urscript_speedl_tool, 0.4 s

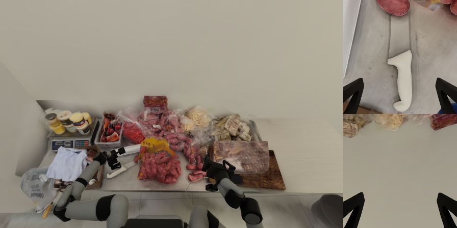R 196 685 345, 1 36 93, -94 -31 13, 89. L -422 1077 533, 25 96 15, 50 1 -86, 89. Camera 1206, -1 73 69, 100 2 0

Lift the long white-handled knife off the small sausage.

speedl(in_tool([0.000, 0.000, 0.000, 0.00, 0.00, 0.00]), a=5) # right
rq_move(2) # right
speedl(in_tool([-0.074, 0.016, 0.092, 0.02, 0.14, -0.04]), a=5) # left
rq_move(62) # left
